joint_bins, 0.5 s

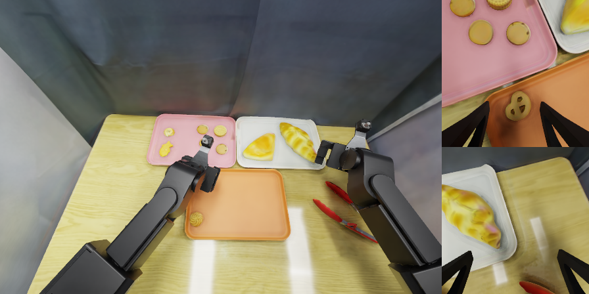R joints 4 28 14 -104 -24 -37 58, 487 -334 96, 55 -19 -81, -32 -95 0, 99. L joints 0 -12 -35 101 9 13 -63, 453 63 59, 46 -21 -86, -40 -92 1, 60. Torso joints 34. Base. Camera 215 25 615, 50 -2 -86, 0 -100 2

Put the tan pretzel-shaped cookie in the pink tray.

128 128 128 128 128 128 128 255 125 132 127 121 125 126 134 155 128 128 128 128
